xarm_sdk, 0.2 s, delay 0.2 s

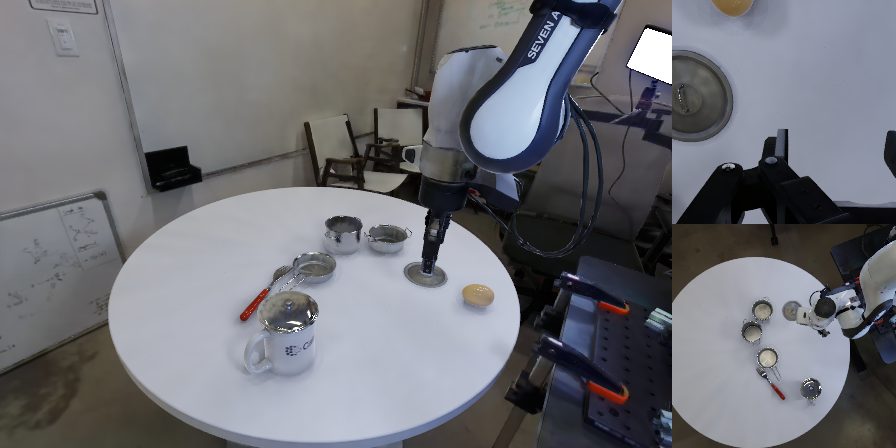R 412 10 126, -1 -1 -100, -28 96 -1, 63. Camera 243 527 463, 53 -71 -47, -79 -62 5
arm.set_servo_cartesian([411.9, 9.9, 126.0, -179.6, -0.9, -163.6])
arm.set_gripper_position(607)

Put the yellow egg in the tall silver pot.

arm.set_servo_cartesian([345.0, -88.2, 102.5, -180.0, 0.1, -163.6])
arm.set_gripper_position(603)
